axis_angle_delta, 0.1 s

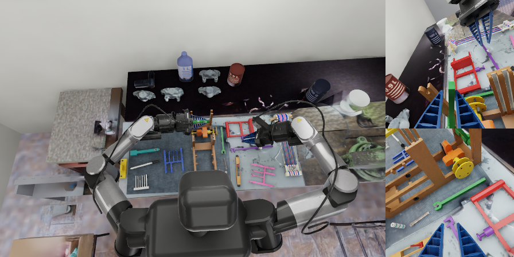R 372 -264 121, 12 71 -69, 87 -41 -27, 17. L 457 -62 180, 12 -97 -23, -91 -1 -42, 15. Camera 21 -1 1133, 39 -1 -92, -6 -100 -2

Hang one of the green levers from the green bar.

right position: 1.2 2.0 -0.3; rotation: -0.47 0.67 -0.57 10.1; gripper: 1.6
left position: -0.4 -0.1 1.2; rotation: 0.02 -0.93 -0.37 0.4; gripper: 1.5
